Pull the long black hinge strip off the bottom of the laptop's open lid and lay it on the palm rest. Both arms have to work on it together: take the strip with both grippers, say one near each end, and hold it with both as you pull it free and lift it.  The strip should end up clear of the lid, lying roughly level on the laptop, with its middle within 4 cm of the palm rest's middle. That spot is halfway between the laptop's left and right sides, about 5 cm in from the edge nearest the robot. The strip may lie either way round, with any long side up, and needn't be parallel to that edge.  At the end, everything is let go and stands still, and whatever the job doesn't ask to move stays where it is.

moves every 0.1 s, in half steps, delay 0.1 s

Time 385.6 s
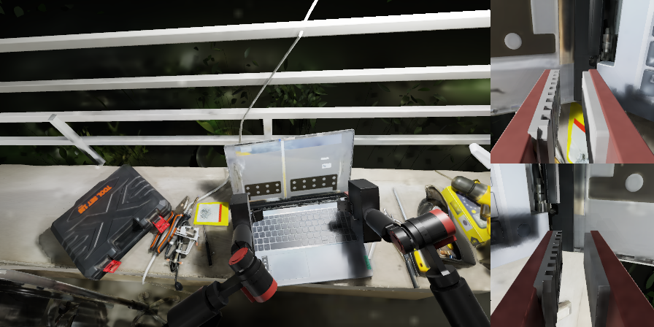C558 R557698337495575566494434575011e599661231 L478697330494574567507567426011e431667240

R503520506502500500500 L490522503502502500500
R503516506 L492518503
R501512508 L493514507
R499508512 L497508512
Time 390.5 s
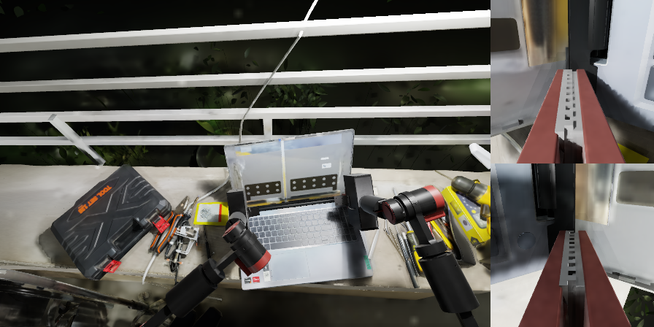C558 R557704340496586551492449585000e591652239 L476704333495585552507552415000e433661246

R500506500 L502506502
R500504498 L502504498
R500502496 L501504494
R500502496 L501504494
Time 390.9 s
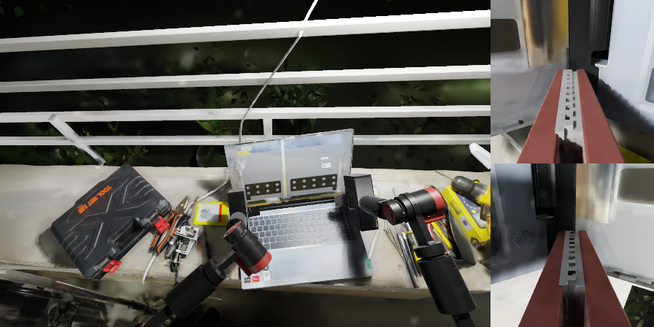C558 R557704340496585552492448585000e589653238 L476704333495585553507553416000e433662246

R502502496 L499504494
R500502496 L499504494
R499502494e489508491 L501504492
R501502494e489510489 L501504492
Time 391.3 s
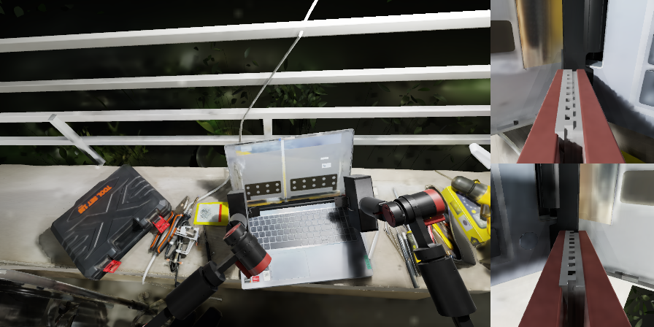C558 R557704339496585552492448585000e589654237 L477705332496585553507553416000e433662245

R499502492 L499504494
R500500496 L499502494
hold
R500500500500500500514 L500502498500500500514
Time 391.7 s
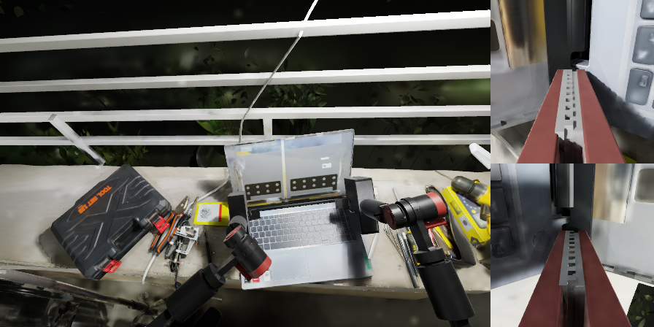C558 R558705338496585552492448585000e588655236 L476705331495585552507553415000e432663245

R500500500500500500510 L500500500500500500510
R500500500500500500505
R500500500
hold
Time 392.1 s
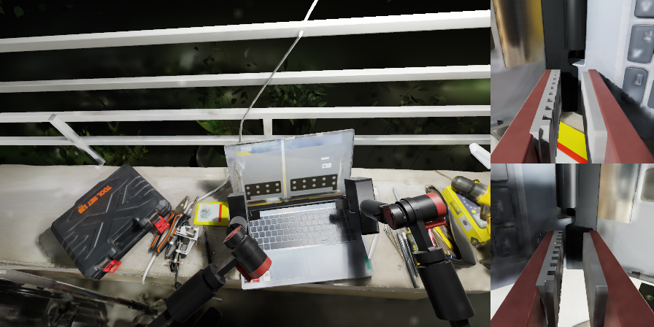C558 R558705338496586551492449585010e588655236 L476705331495585552507553415010e432663245

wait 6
R500488498494502501500 L502490496494500499500
R501476494488502499500 L501478494488500499500
R500474498480500498500 L500474498480500498500
R498472504474500499500 L500470504474500497500
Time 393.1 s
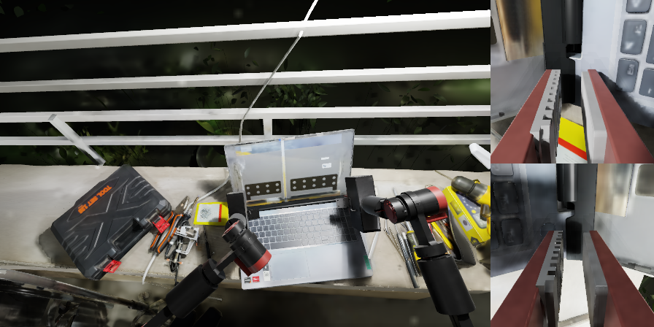C558 R558703337497590543493457590010e587650240 L476703330496590544507544411010e434659248

R496476504482500498500 L503478506482500498500
R496490504494498499500 L503492506
R498502504 L500502504
R500504504 L500504504
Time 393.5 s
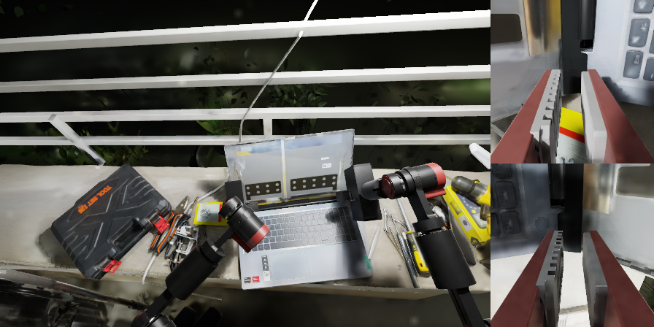C558 R558701337498594535492465593010e584641246 L476700331496593536508537407010e437654252

R500504504 L500504504
R499504506e484490502 L500504504
R499504506498500500500e482488502 L500504504498500498500
R498504502 L500504504
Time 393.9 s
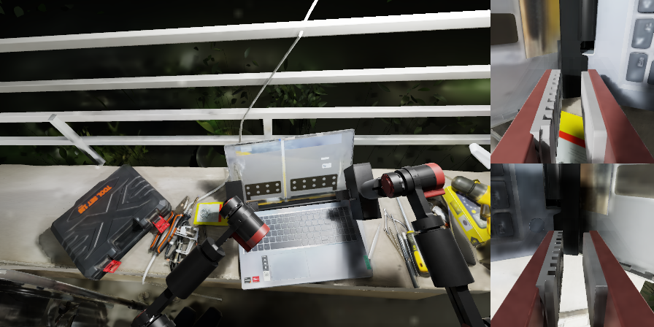C558 R558701338497594535492465593010e583640246 L476702331496593536508536407010e437654252

R500504502 L500504504
R500502504
hold
hold
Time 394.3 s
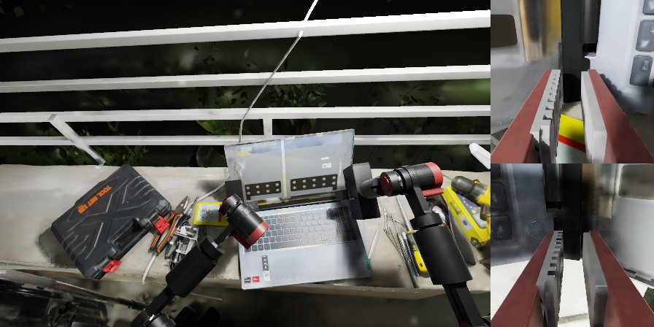C558 R558702339497594534492466594010e582638246 L476702332497593535508535407010e437653253

hold
hold
R500502500 L498502502
R500504500498500500500 L498504502498500502500
R500506500 L496504502
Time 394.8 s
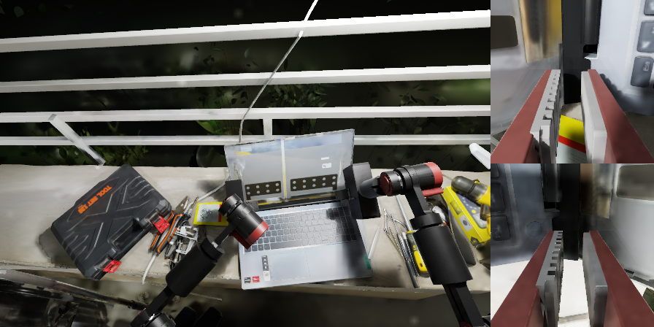C558 R558702339497594534492466594010e582638246 L476703332497594535508535407010e437653253

R500504502 L498504504
R500506502 L500506502
R500506502 L500504502
hold
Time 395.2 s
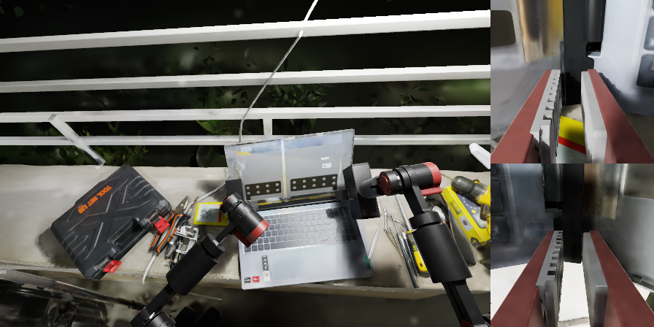C558 R558704339498594534492466594010e582637247 L476704333496594535508535407010e437652253

hold
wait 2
R500500500500500500505 L500500500500500500505
R500500500500502500505 L500500500500500500505
hold
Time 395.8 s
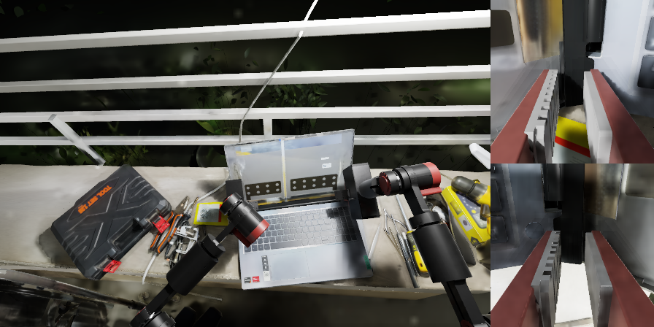C558 R558704339498594534492466594015e582637247 L476704333496594535508535407015e437652253

hold
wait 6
R500502502 L500502502
R498504504 L500506502
R498504504 L498506502
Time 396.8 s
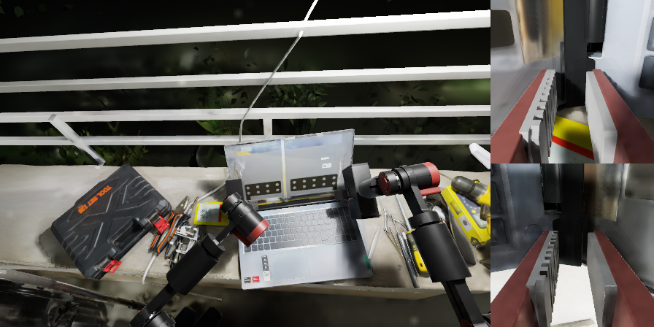C558 R558704340498594534492466594015e582637247 L476704333496594535508535407015e437652254

R500506500 L498506502
R500506500 L500506500
R500504500 L500504500
R500504498 L500504500
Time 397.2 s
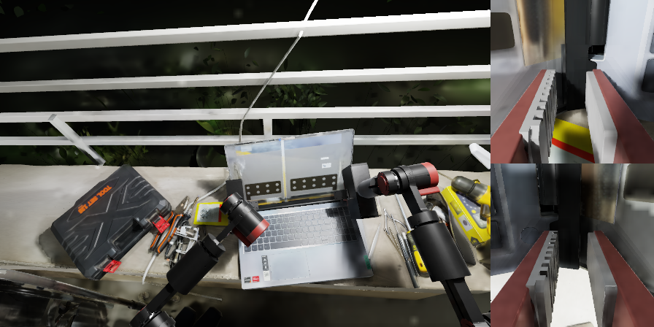C558 R558705340498594534492466594015e582636247 L476704333496594535508535407015e437652253

R502506498 L500506498
R502506498 L502506498
R500504498
hold
